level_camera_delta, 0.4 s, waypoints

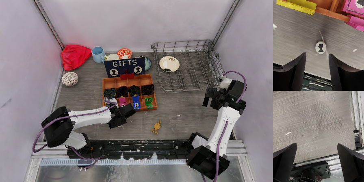R 395 781 360, 15 82 55, 97 -1 -25, 80. L -135 931 311, -18 91 37, 92 3 38, 42. Camera 978, -2 87 50, 100 2 0

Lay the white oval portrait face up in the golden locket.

R500500500500500500499 L505531504501500497499
